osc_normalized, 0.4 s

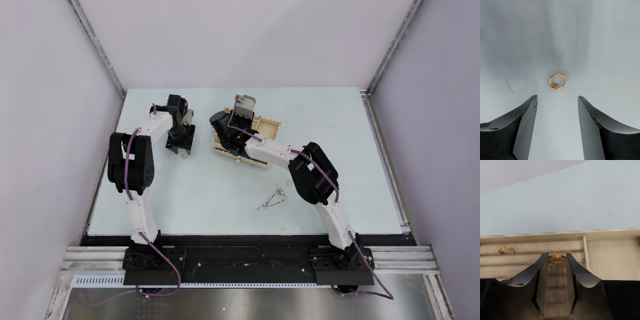R 471 -4 150, 90 -36 -25, -38 -93 -3, 20. L 404 250 45, 25 -4 -97, -13 -99 1, 45. Camera -181 14 952, 51 1 -86, 0 -100 -1

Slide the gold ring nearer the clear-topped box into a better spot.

[0.025, -0.007, 0.070, -0.027, -0.057, -0.018, 0.78, 0.028, -0.007, -0.166, 0.011, 0.091, -0.001, -0.16]
